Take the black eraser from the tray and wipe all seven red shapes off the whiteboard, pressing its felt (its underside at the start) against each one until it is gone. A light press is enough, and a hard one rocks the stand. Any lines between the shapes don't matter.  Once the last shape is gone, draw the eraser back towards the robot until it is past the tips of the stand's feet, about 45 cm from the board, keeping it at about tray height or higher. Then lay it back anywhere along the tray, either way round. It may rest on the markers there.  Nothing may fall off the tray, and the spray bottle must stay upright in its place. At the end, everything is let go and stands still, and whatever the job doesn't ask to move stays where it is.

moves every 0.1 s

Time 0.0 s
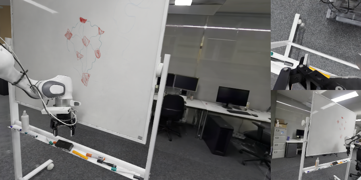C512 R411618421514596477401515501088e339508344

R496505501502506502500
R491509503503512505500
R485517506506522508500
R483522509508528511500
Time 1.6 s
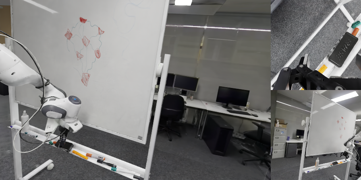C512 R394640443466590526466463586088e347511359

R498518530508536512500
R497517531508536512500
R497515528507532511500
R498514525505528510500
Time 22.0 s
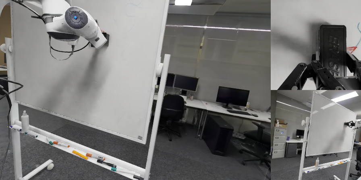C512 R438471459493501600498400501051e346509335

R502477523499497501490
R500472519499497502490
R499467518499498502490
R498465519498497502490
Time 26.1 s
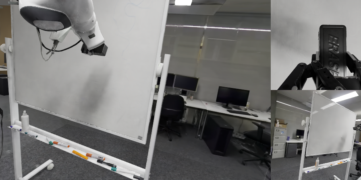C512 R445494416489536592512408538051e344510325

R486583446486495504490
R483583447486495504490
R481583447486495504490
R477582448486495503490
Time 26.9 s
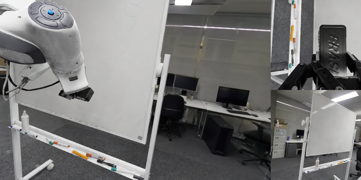C512 R441540383481563575521428566051e336512316

R466580452486494503490
R464579453487494503490
R462579454487494503490
R461578455487494503490
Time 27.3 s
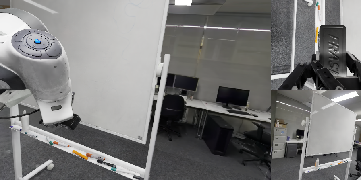C512 R435563366476573564524441577051e332512314

R460577456486494503490
R460577457486494502490
R461577458486494502490
R465569465488494500490
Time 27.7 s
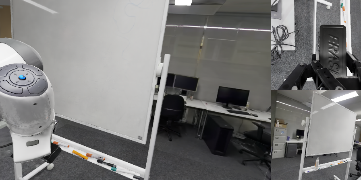C512 R425585350469580551527456586051e328513314

R468562471489494499490
R474548480492494498490
R479537487494494497490
R486523496497494496490
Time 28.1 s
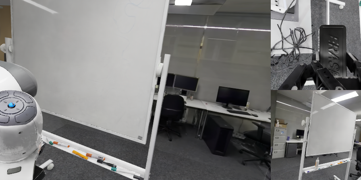C512 R419598341465583543528466590051e326513314

R491514501499494495490
R494508505500494495490
R495506505501495494490
R495505505501495494490
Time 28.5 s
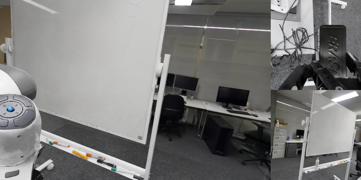C512 R418600341465584542528467590051e326513314

R495505505501495495490
R495504505501495496490
R496502504501497497490
R498501503
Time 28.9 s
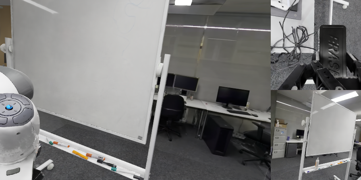C512 R417601342467585541523465591051e324514312

hold
hold
hold
hold
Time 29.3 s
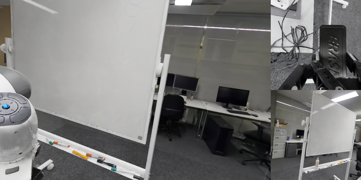C512 R417601342467585541522464591051e322514311

R501501499
R501501499
R501501499
R501501499
R501501499
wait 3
R499505512
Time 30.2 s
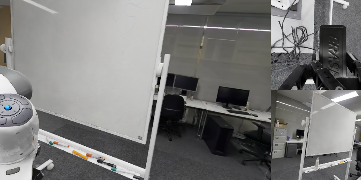C512 R417602342467585541522465591051e323514312

R495511526
R489521550502500499490
R483530571504501499490
R478533585505501499490
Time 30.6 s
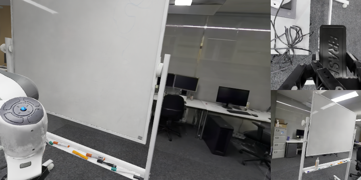C512 R415608354468585541521465591051e324514313

R474533590505501500490
R472530590506501499490
R472527589506502499490
R472525588506502499490
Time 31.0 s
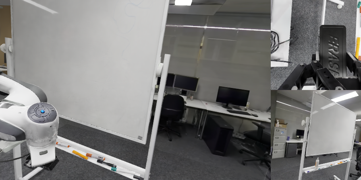C512 R409618380468584543520461590051e327513314

R472524588506502500490
R473524587505502500490
R474526586504502500490
R475527585503502500490
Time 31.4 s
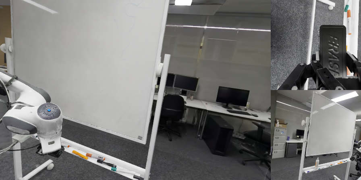C512 R401624406470582549521456587051e333511318

R476528585503501501490
R477529584502501501490
R480529584502500500490
R484530585502500499490
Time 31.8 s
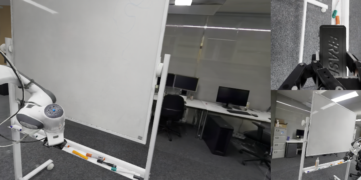C512 R392632431470580552523453585051e342509333

R487532587502500498490
R489538586502500498490
R491543586502499497490
R496549573501499497490
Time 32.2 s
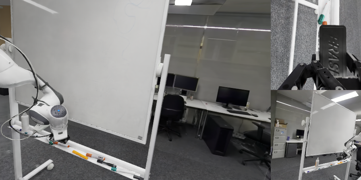C512 R385640455470578555523450584051e345510357

R500553562501500497490
R504553543
R506549530
R507540519
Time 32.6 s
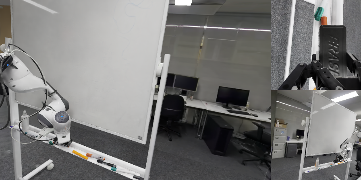C512 R384656466472580554522451584051e345518379

R505531513
R504521511503499501490
R503514509503499501490
R503508509504499501490
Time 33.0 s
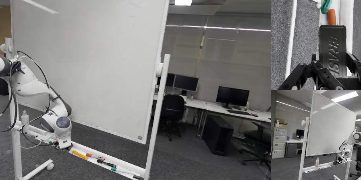C512 R385664467472580553521451585051e345522386

R502504508504500501490
R500502507503500501490
R499500507503500501490
R499499506503499501490
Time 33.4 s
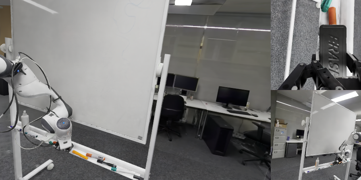C512 R386665468473580553521451585051e346523388

R499498506503500501490
R499498505503500501490
R500498505
R500498503
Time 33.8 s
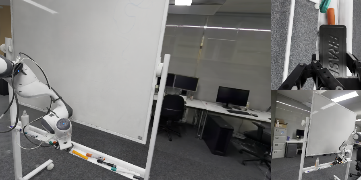C512 R385665468472579555522450584051e346524388

R501498502
hold
hold
hold
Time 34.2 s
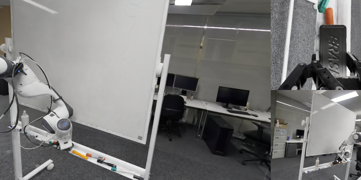C512 R386665469472578555522449583051e346524388

R499500500500500500537
R499500500500500500537
R500500500500500500537
R500500499500500500529
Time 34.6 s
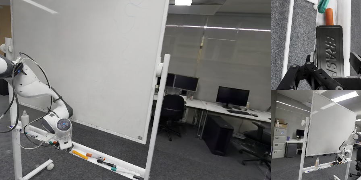C512 R385665469472578556522449583074e346524388

R500500499500500500519
R500500499500500500510
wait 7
R500492494
R501483489
